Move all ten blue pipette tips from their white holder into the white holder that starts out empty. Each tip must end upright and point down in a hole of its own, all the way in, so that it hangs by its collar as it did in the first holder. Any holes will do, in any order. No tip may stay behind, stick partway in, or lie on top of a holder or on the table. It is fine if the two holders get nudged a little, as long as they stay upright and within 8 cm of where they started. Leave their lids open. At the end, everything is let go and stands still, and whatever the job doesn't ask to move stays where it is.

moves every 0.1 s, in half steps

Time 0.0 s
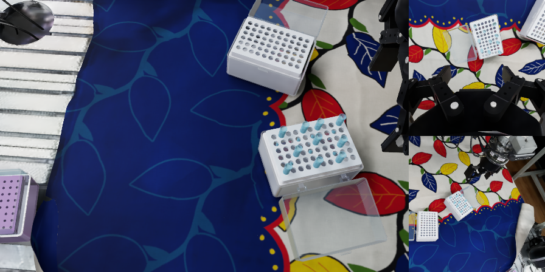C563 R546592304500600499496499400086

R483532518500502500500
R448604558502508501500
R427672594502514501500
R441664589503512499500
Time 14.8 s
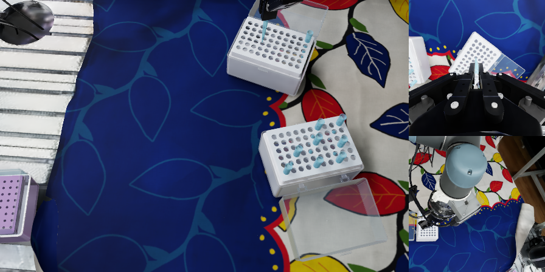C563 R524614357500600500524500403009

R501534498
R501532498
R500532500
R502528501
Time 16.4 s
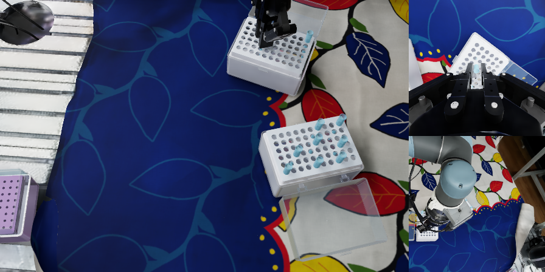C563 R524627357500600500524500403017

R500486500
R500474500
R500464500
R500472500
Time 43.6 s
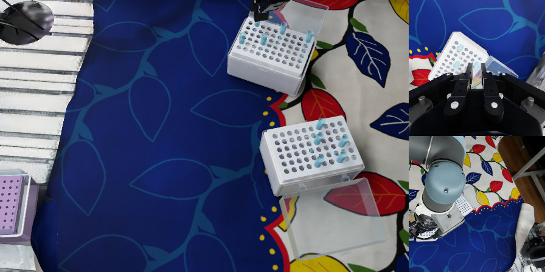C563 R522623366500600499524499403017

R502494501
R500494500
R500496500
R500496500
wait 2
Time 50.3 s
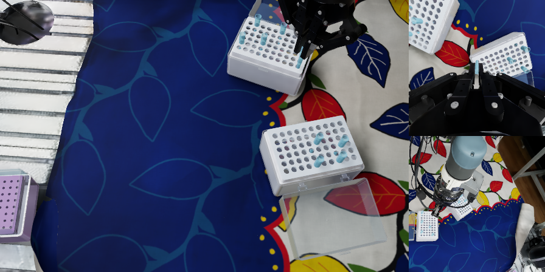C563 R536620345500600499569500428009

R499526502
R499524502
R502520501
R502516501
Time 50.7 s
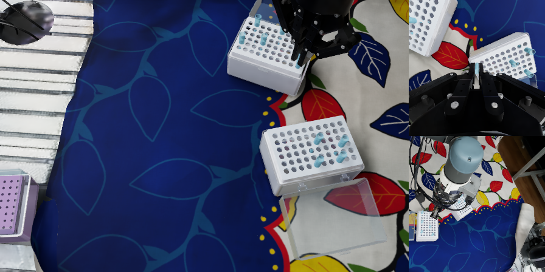C563 R536624345500600499569500428009

R502514501
R499514502
R499510502
R499508502
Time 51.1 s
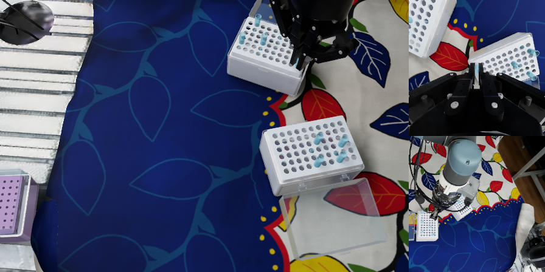C563 R536627346500600499569500428009

R500504500500500500514
R502504501500500500508
R502502501500500500508
R500500500
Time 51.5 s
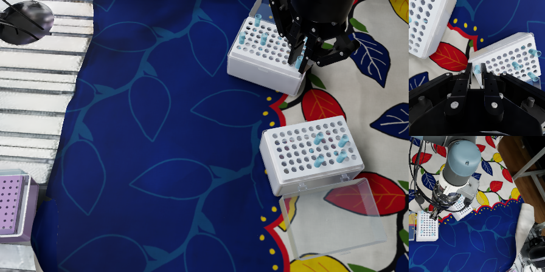C563 R537627346500600499569500428017

R499486502
R499474502
R499464502
R500470500
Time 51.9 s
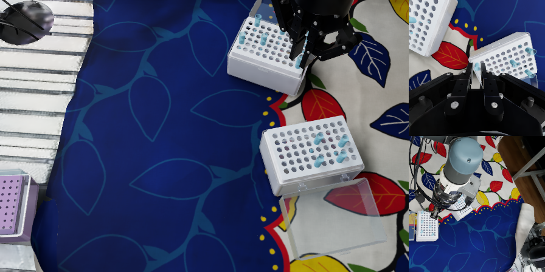C563 R536624346500600499569499428017

R500482500
R500492500
R499494502
R499494502
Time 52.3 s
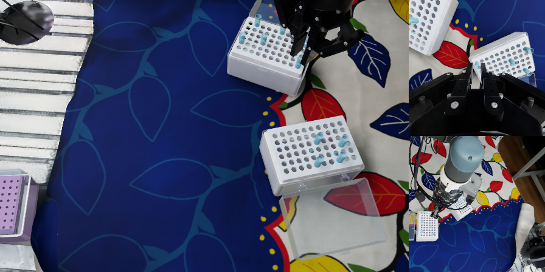C563 R536623346500600499569499428017

hold
hold
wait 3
R501500460
R507500372
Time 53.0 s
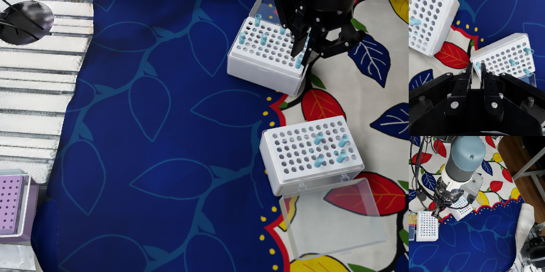C563 R537622342500600499569500428017

R520502293500502500500
R526502307
R517502396
R506502472
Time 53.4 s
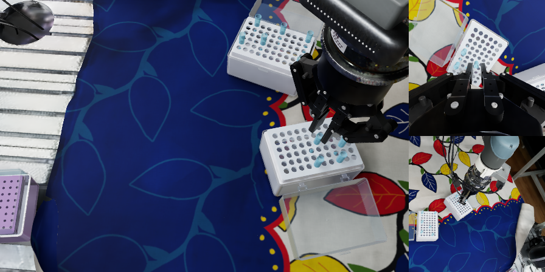C563 R540622314500600499568500427017

hold
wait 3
R500512500
R500524500
R500528500
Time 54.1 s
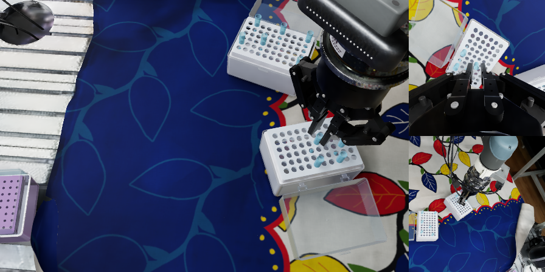C563 R540624314500600500568500427017

R500528500
R500520500
R500516500
R501510498501502498483
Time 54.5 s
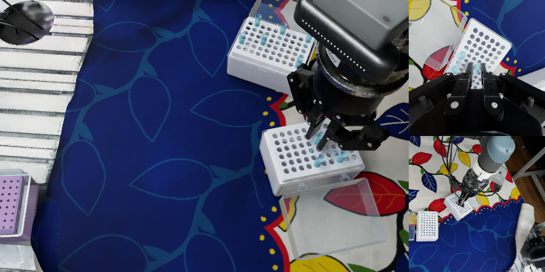C563 R540627314500600500568500427017

R501506498501502498483
R501504498501500498484
R500502500500500500491
R500492500500500500491
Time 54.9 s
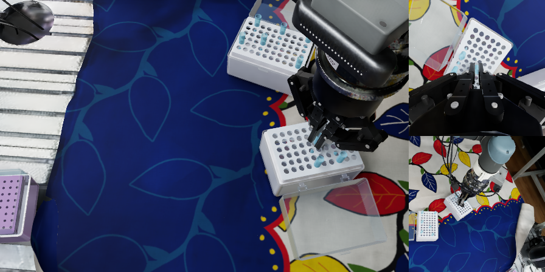C563 R540627314500600500568500427009

R500480500500500500491
R500468500
R500464500
R500464500
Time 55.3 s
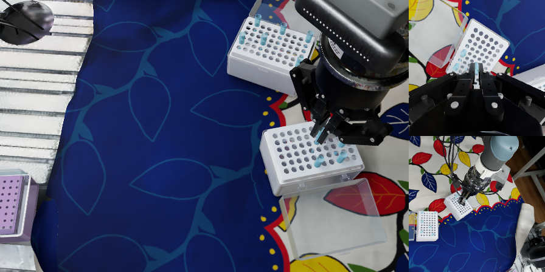C563 R540623314500600500568500427009

R500464500
R499466502
R500466500
R500464500
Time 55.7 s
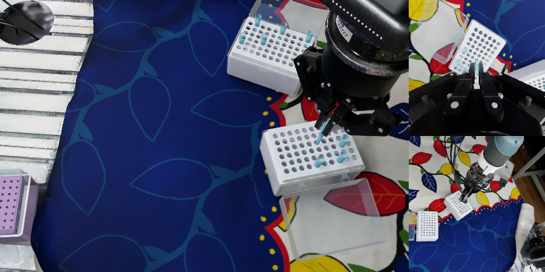C563 R540617314500600500568500427009

R500462500
R500464500
R500466500
R500478500
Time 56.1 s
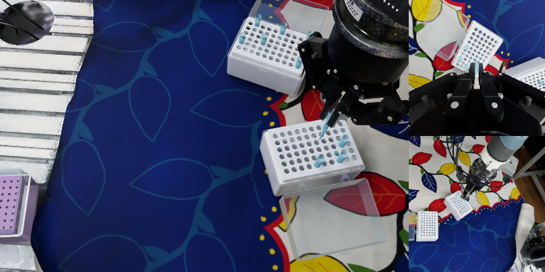C563 R540611314500600500568500427009

R500488500
hold
hold
R490494549
R475486657
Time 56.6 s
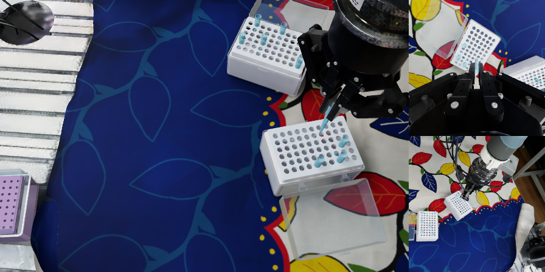C563 R539610319500600500568500427009

R472482760500498500491
R487486747
R500494636
R503500536
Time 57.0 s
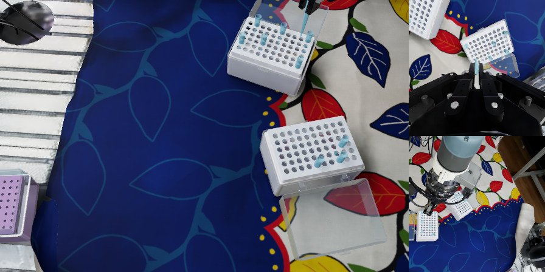C563 R537608355500600500569500427009

hold
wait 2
R501514498
R501526498
R500536500
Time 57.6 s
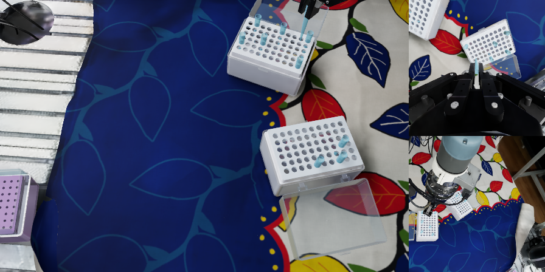C563 R537610354500600500569500427009

R500532500
R500532500
R500532500
R500536500
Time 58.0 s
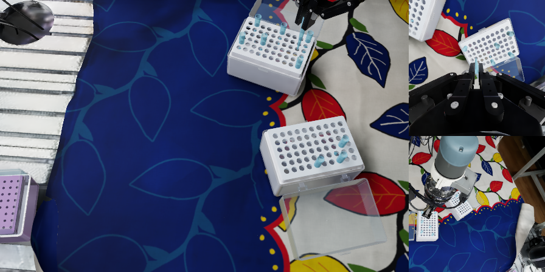C563 R537616354500600500569500427009

R500536500
R501534498
R501530498
R501528498
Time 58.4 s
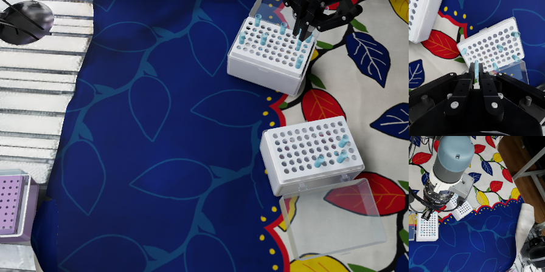C563 R537621354500600500569500427009

R500524500
R500520500
R500518500
R500518500
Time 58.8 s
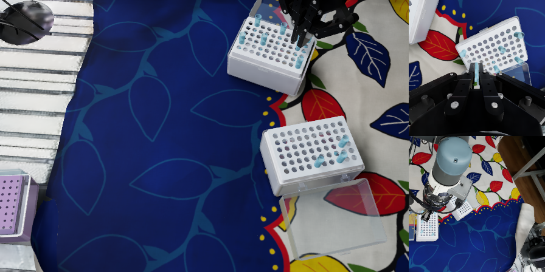C563 R537625354500600500569500427009

R500518500
R500514500
R500512500
R500508500500500500514
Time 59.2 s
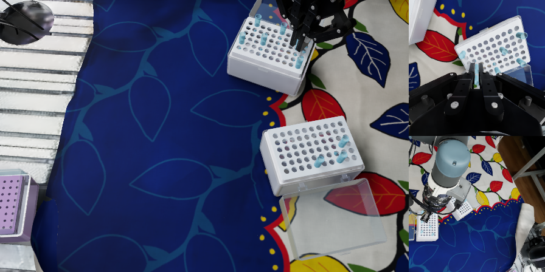C563 R537627354500600500569500427009

R500506500500500500508
R500502500500500500508
hold
R500488500
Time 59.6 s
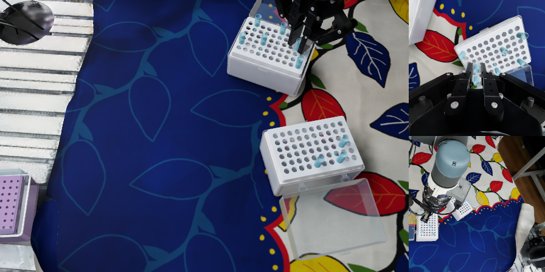C563 R537627354500600500569500427017

R500476500
R500466500
R497472501
R497484501
